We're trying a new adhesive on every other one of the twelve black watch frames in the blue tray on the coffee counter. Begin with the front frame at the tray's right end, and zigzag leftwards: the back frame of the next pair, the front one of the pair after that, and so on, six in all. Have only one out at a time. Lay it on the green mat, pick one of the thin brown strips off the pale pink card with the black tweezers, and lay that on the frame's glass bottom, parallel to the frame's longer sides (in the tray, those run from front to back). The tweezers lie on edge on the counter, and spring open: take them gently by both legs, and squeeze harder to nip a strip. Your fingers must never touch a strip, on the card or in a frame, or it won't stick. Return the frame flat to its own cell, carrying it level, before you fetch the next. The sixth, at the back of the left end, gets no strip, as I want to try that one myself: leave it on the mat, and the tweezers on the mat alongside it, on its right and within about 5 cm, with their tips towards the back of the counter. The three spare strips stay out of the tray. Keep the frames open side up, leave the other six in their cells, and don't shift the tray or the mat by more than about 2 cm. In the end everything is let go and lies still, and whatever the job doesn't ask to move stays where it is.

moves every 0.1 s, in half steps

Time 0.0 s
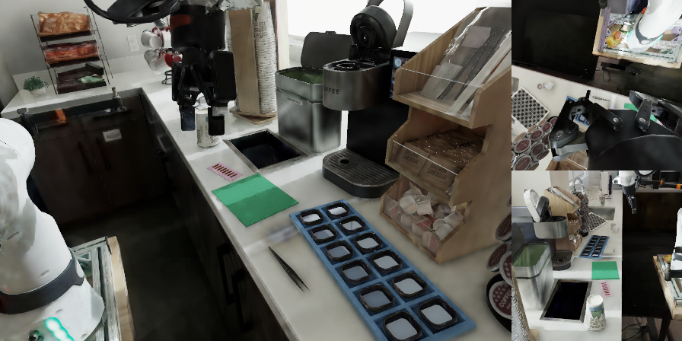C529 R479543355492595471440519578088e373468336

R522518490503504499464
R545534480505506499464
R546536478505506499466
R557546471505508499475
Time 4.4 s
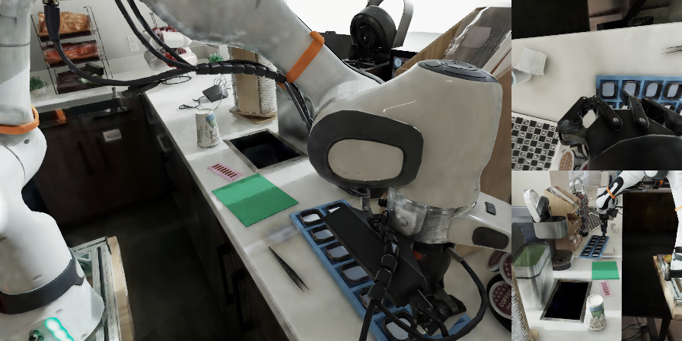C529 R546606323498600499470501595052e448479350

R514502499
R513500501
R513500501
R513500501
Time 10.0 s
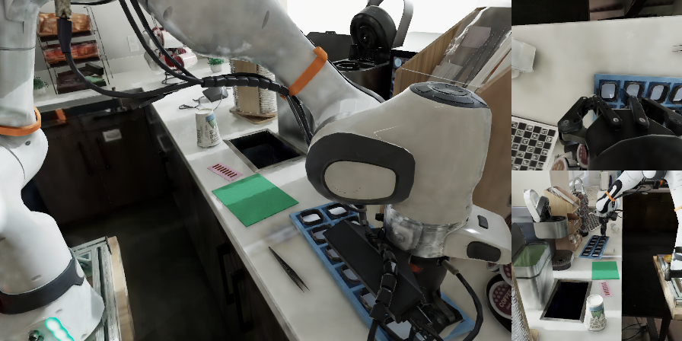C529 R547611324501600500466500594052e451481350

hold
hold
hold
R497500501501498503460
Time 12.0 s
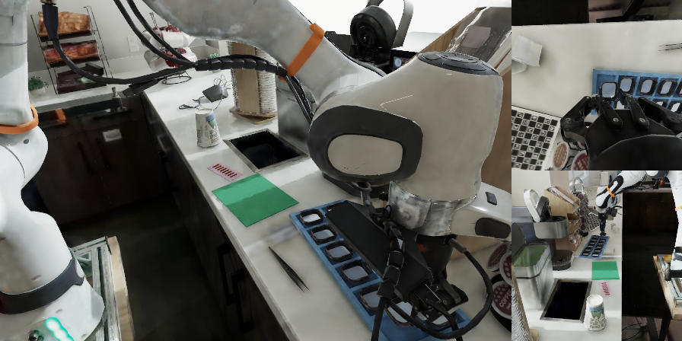C529 R548604326501600502465498594041e447479349

R452476572
R450486572496504502490
R447488578495504501490
R445488577496504500490
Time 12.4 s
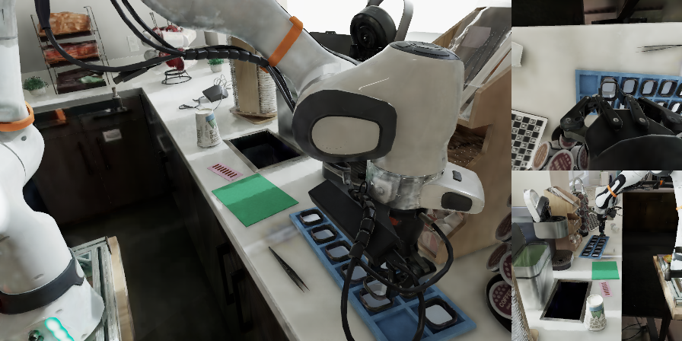C529 R542603338499600502465497594041e443476352

R446488579495504497490
R456488562495504497490
R456488562494504494490
R457488565494504494490
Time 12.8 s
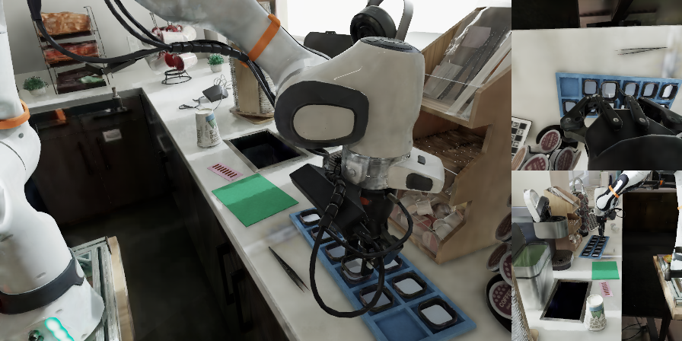C529 R536602349497600502465497594041e438473354

R453488575494504494490
R461488561495504492490
R459488564495504492490
R458490566497504493490
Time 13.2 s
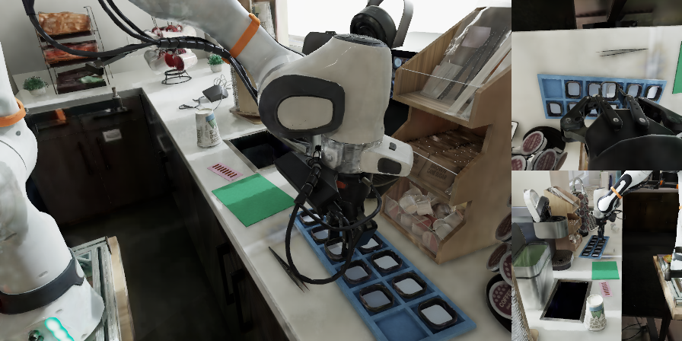C529 R531602360497600502466497594041e434471355

R453490575497504493490
R462490559497504493490
R462490564495504492490
R461490565495504492490
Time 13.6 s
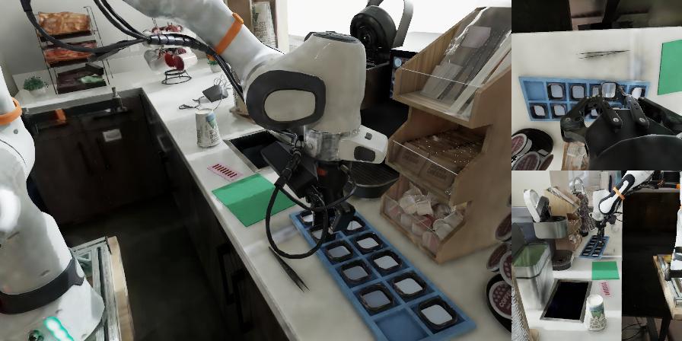C529 R525602370497600502466497594041e431470356

R457490577495504492490
R464490560495504492490
R463490562497504493490
R461490565498504492490
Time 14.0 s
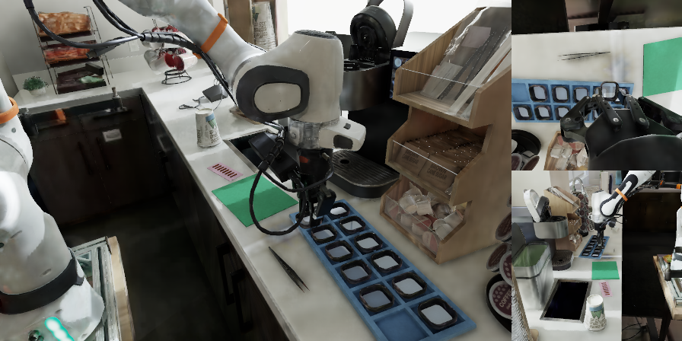C529 R520602381497600501466498594041e428469358

R459492573498504492490
R464492560498504492490
R463492562497504493490
R462492564497504493490
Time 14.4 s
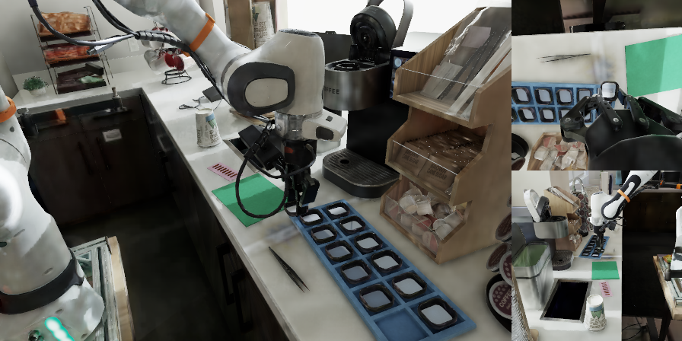C529 R515602392497600502467497594041e426468359

R459492573497504493490
R467492559498504492490
R465492563496504491490
R464492565496504491490
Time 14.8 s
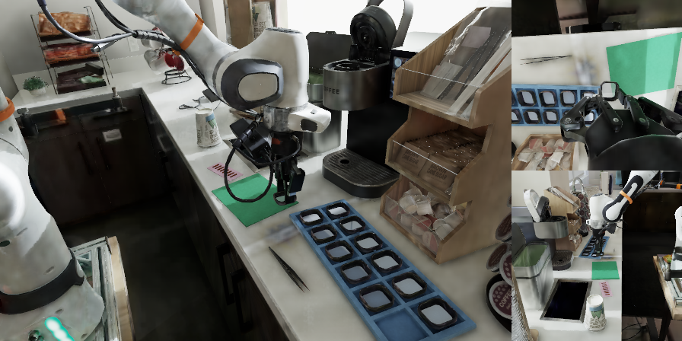C529 R510602403497600501467498594041e425468361

R459492573498504492490
R467492559498504492490
R466492561498504492490
R467492564498504492490
